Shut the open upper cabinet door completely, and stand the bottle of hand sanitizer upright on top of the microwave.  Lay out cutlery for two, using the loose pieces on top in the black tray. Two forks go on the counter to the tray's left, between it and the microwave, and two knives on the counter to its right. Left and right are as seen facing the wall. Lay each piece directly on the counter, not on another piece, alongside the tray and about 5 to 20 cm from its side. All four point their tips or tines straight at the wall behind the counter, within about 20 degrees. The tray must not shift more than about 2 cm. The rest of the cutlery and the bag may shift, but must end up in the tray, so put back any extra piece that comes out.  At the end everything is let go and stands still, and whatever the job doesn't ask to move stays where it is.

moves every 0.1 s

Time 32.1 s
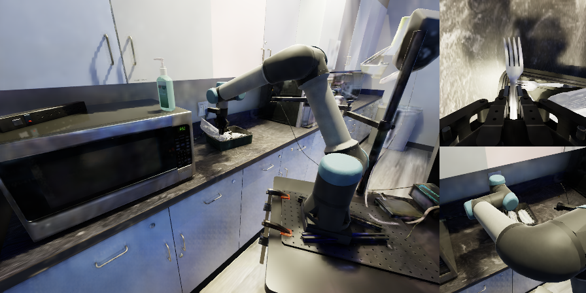C525 R500603517497600494439503579009

R396513461490588497491
R390518466488590498491
R395530476487590500491
R402541483487589501491
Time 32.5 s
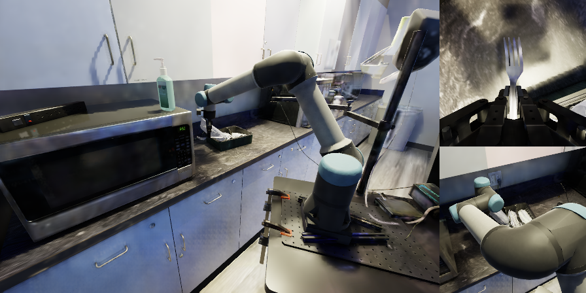C525 R479606511493599490496510599009

R417554494489585503491
R431564503491580504491
R448564508493568504491
R462559511494556504491
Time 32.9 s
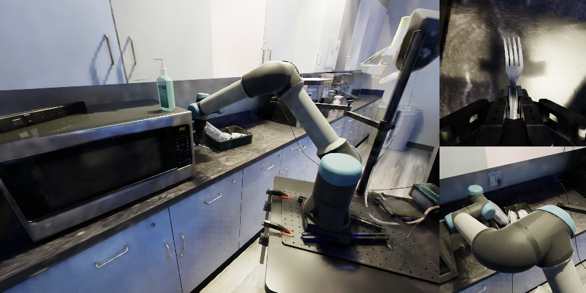C525 R463619511484598490556518581009

R476546508496538503491
R486535505497523502491
R492523502498512501491
R495514500499506500491
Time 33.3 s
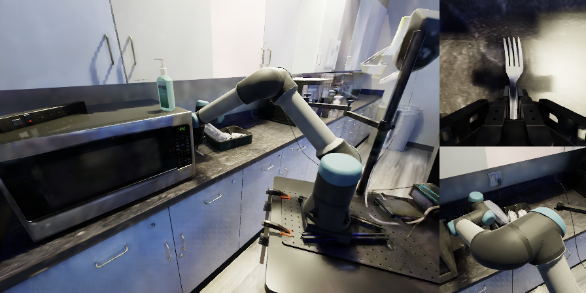C525 R459628513479598492573521565009

R497508499500503500515
R498504498500501500515
R498502498500500500515
R499501498500500500515
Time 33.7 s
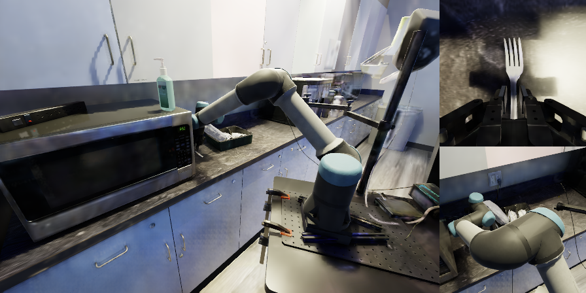C525 R458630513479598492575521563021

R499501498500500499506
R500501498
hold
hold
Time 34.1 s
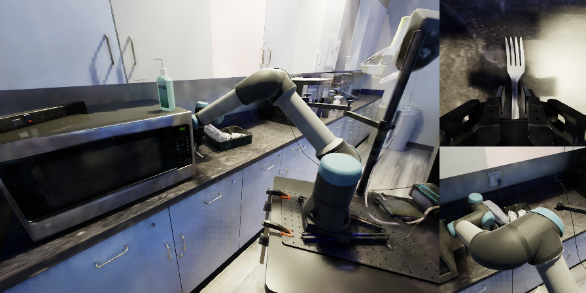C525 R458630512480598492575520563024

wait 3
R503486500
R505473500500501500500
R525456500499506500500
R543443499499511500500
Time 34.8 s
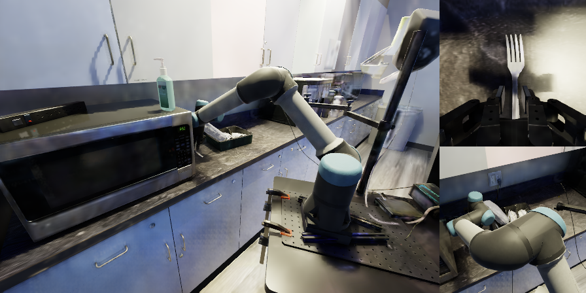C525 R460626512481598492576520562024

R565438504499513501490
R580438508499514501490
R592448518499509501490
R599458527499504501490
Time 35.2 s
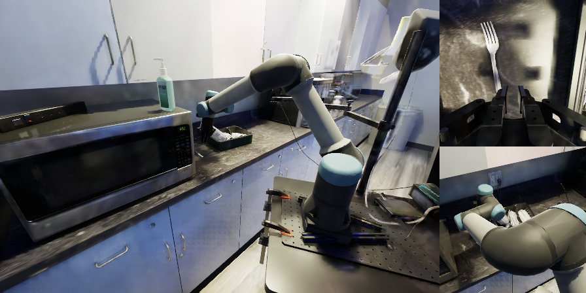C525 R477613513480598493582521554014

R602470536
R603478542499498501500
R597484553499505501500
R590488563498513501500
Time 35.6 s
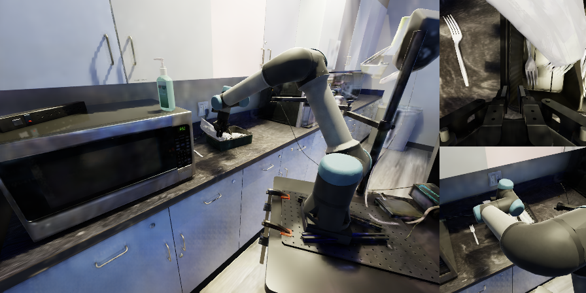C525 R501608523480598492582521553014

R571491576498530501500
R554494586497545502500
R536501587497549502500
R523506585497548503500
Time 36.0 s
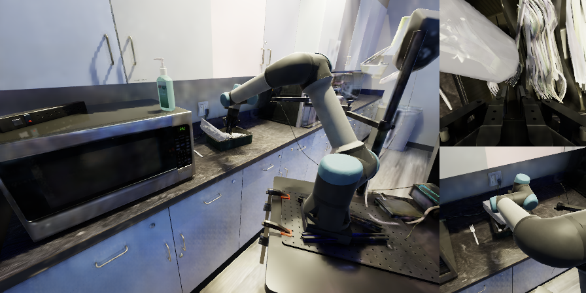C525 R515607542477597496594523525014

R509519565497519502500
R499530546498491502500
R494533528499474502500
R492532516499466502500
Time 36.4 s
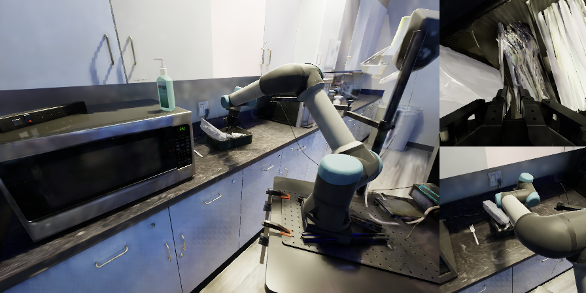C525 R516613554476597494595525521014

R494523509500473502500
R497514506500481501500
R499507504500490501500
R501502503500495501500
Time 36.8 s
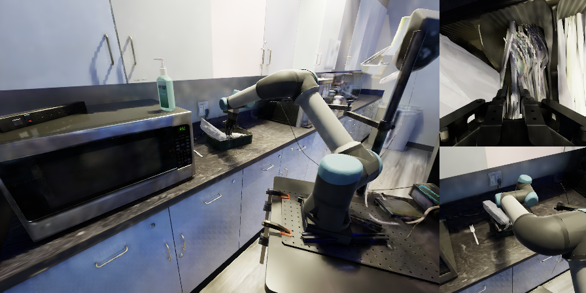C525 R514618555477597490589526538014

R501500503
R501499503
R501499503
R501499502
